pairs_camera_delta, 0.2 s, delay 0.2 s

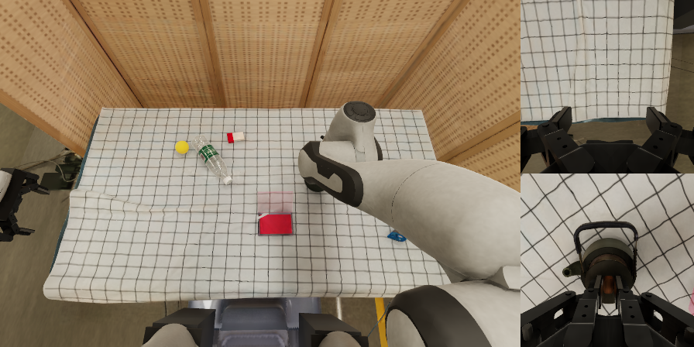R 215 -13 829, 0 38 93, -58 75 -31, 14. L -523 88 565, 0 38 92, -5 92 -38, 85. Camera 862, 0 -38 -93

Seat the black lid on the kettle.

R: position x=+2 y=+6 z=+13 rotation rx=+0.1 ry=-0.2 rz=-0.1 grip=-14 | L: position x=+0 y=+0 z=+0
